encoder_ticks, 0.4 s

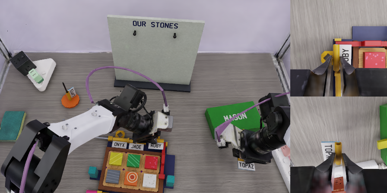R joints -3 85 65 -68 -18 -85, 252 -299 118, 4 30 -95, 99 -12 0, 12. L joints -34 123 85 -23 42 52, 345 -39 46, -8 -75 -65, -99 12 -1, 12. Camera -11 2 861, 54 -1 -84, -1 -100 1
2011,3014,2782,1274,1848,1075,12,1661,3452,3015,1783,2526,2639,12

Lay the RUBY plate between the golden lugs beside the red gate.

2011,3014,2782,1274,1848,1075,0,1679,3444,2982,1793,2540,2651,0
